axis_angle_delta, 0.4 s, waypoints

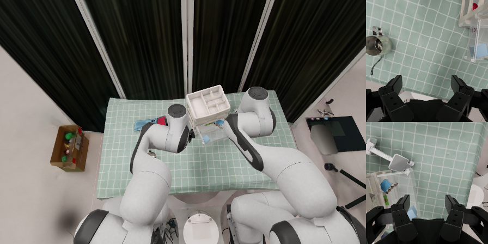R 360 -217 287, 5 -1 -100, -98 -18 -4, 58. L 324 71 238, 4 -1 -100, 32 -95 2, 80. Camera -114 50 1233, 49 1 -87, -2 -100 -2

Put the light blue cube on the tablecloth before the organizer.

right position: 4.9 7.9 -8.8; rotation: 0.00 0.12 0.99 20.5; gripper: 3.5
left position: -3.8 13.0 1.4; rotation: 0.33 0.78 -0.53 2.6; gripper: 8.0
